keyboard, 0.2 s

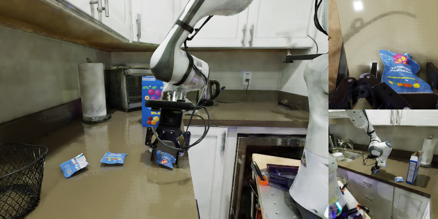R 4 281 495, -14 88 -46, -96 0 28, 75. Camera 289, 0 23 97, 100 -1 0

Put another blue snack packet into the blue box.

> r1 x41
